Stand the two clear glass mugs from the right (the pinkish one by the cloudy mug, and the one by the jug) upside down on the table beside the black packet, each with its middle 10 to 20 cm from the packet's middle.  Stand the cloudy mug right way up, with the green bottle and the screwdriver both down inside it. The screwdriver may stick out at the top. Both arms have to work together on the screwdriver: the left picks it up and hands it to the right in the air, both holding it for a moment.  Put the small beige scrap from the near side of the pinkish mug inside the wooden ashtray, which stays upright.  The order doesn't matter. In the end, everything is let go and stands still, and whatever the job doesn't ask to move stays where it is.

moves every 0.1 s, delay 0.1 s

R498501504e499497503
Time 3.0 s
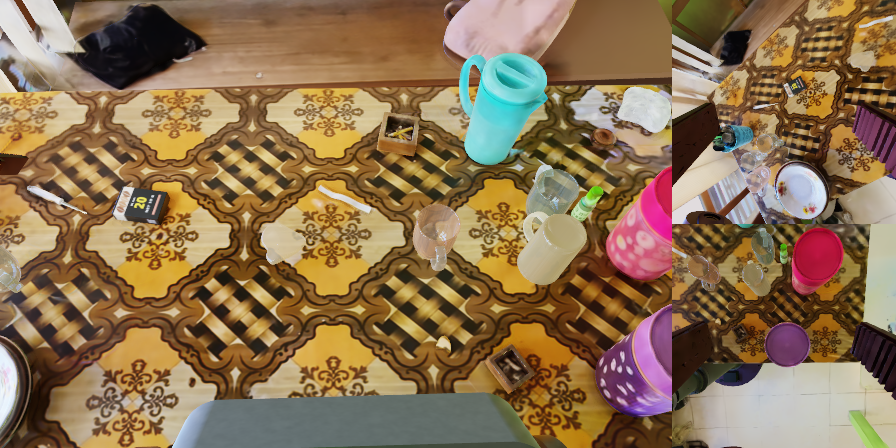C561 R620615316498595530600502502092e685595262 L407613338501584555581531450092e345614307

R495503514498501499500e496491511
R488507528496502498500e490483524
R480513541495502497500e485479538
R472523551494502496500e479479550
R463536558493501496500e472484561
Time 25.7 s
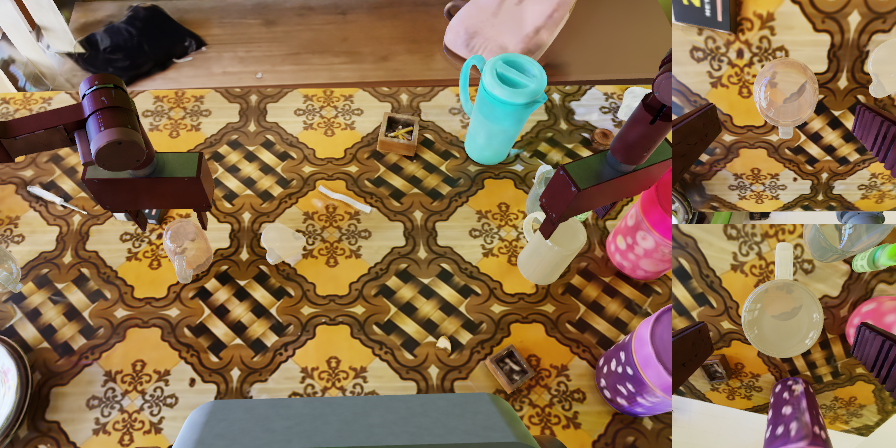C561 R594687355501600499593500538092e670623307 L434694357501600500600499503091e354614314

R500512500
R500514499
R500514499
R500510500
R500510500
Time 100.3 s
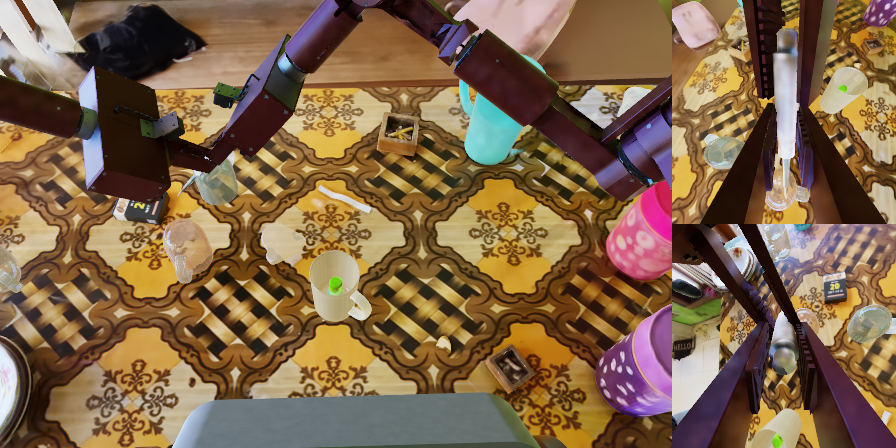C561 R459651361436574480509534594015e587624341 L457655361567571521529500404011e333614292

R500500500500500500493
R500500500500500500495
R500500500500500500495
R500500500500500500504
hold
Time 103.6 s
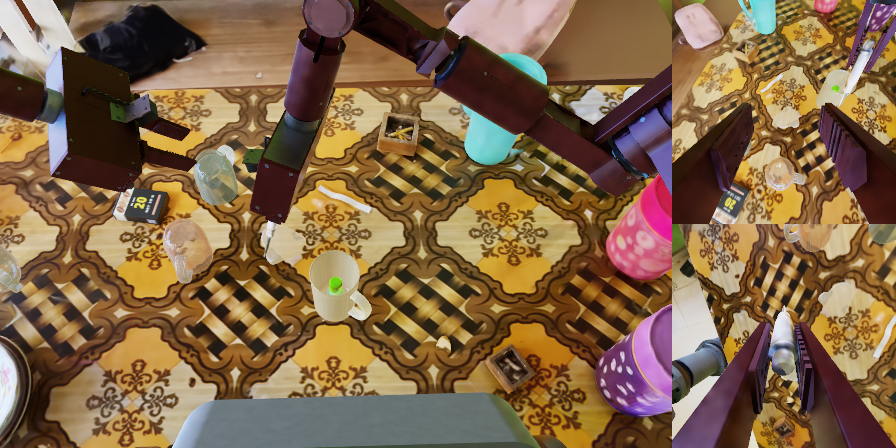C561 R486660339485598488526515595014e582619340 L451646359567572520530500405044e331614289

R533502489509505483500e490497498
R519500495506503490500e495498499
R506500499503501496500e497499500
hold
hold
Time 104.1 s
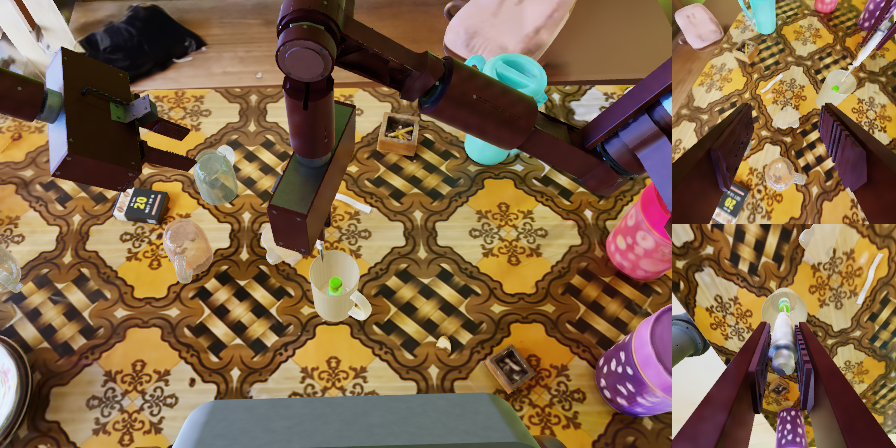C561 R495660337502600499532500595014e579619339 L451646359567572520530500405044e331614289

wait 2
R500506500500500502500
R499512500500500503500
R500508500
R500508500
R500512500e505501501
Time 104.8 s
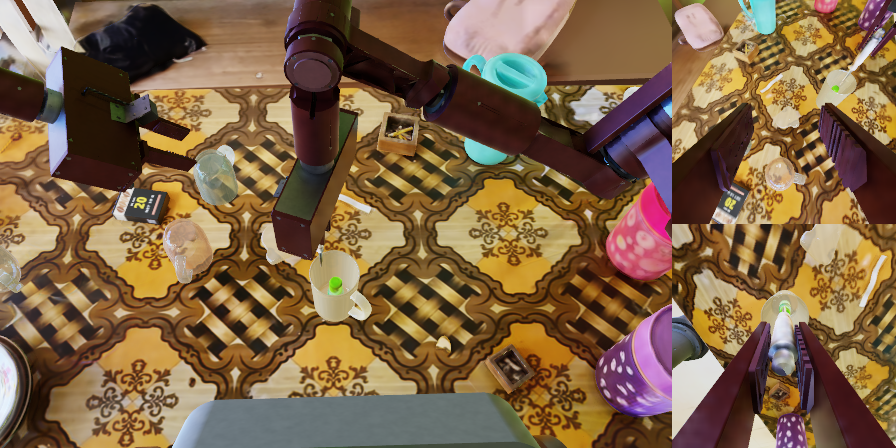C561 R495664337500600499532501595014e580621340 L451646359567572520530500405044e331614289

R500514500e506501501
R500514500
R500514500
R500514500
R500514500
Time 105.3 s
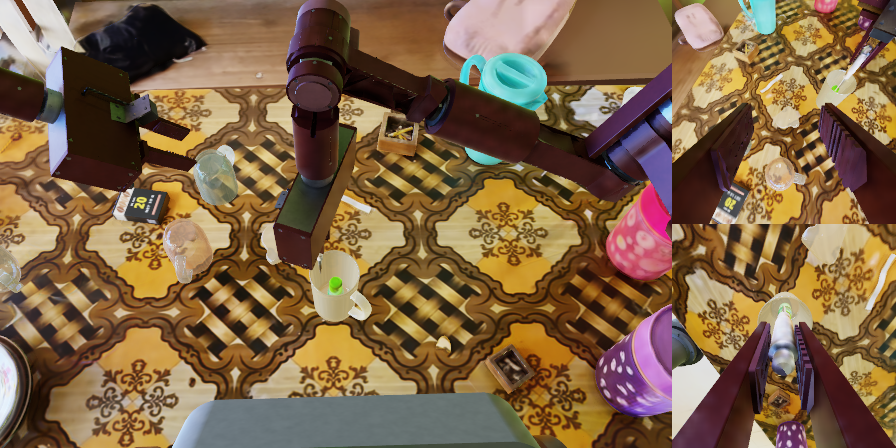C561 R495671337500600499532501595014e582623340 L451646359567572520530500405044e331614289

R500514500
R501514500
R501514499
R500514500
R500513500
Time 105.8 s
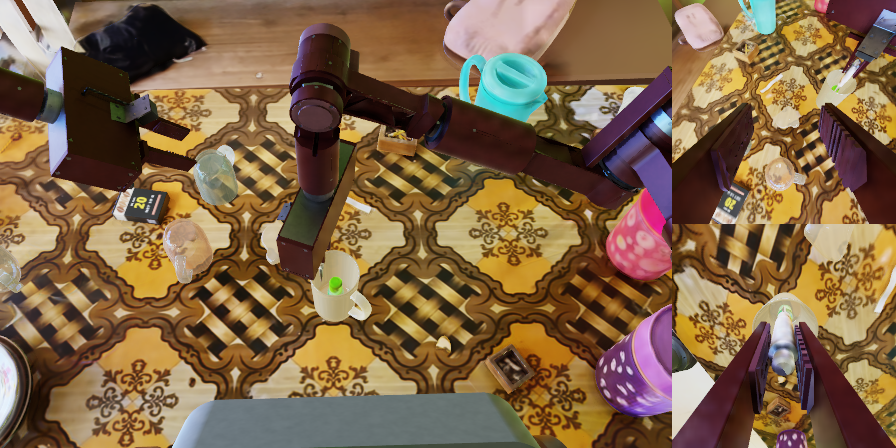C561 R495678337500600499532501595014e583627340 L451646359567572520530500405044e331614289

R500513500
R500514500
R500514500
R500514500
R500514500
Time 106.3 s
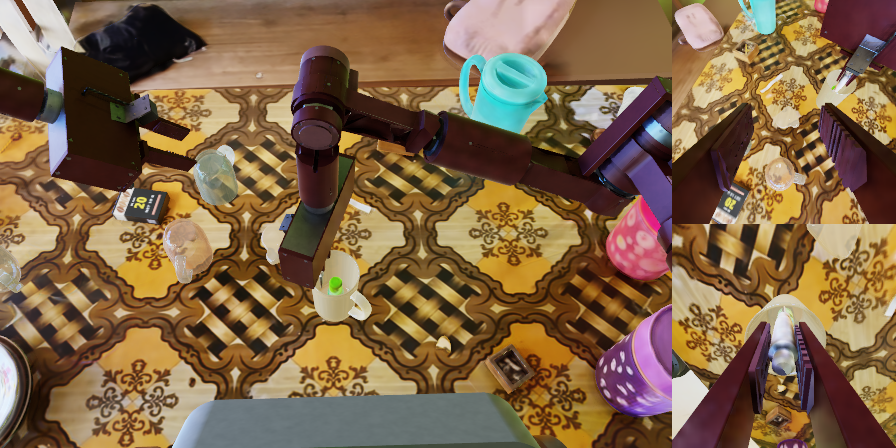C561 R495686337500600499532501595014e584631340 L451646359567572520530500405044e331614289

R500513500
R500508500
R500505500
R500505500
R501504500
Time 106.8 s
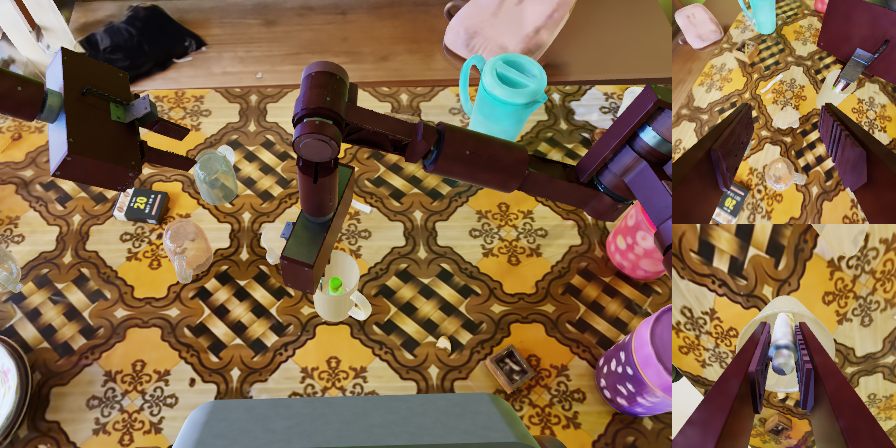C561 R495691337500600499532501595014e585634340 L451646359567572520530500405044e331614289

R501503500
R500502500500500500537
R499501500500500500537
R500500500500500500516
hold
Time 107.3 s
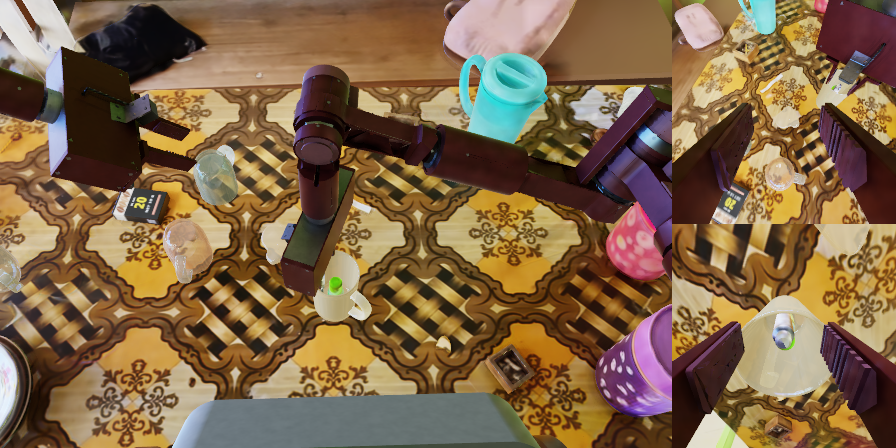C561 R495691337500600499532501595050e585634340 L451646359567572520530500405044e331614289

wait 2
R500494500
R500488500
R500486500
R500486500
R500486500
R500486500
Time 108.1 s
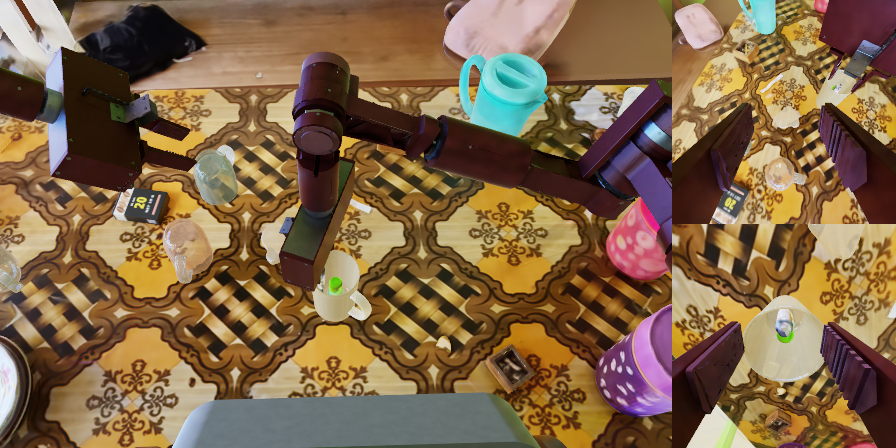C561 R495685337500600499532501595050e584631340 L451646359567572520530500405044e331614289

R500488500
R500494500
hold
hold
hold
